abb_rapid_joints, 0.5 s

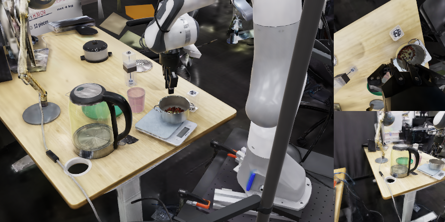R joints -2 10 -23 -139 10 147 -79, 441 -215 118, 0 0 -100, -71 71 0, 39. Camera -153 853 905, 40 -70 -59, -87 -49 -1
MoveAbsJ [-1.9,10.0,-23.3,-139.1,9.6,146.8,-78.7], vmax, fine, tool0;
g_MoveTo 39.5;

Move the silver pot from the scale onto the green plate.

MoveAbsJ [-3.9,17.4,-19.8,-138.7,15.7,153.2,-82.7], vmax, fine, tool0;
g_MoveTo 0.0;
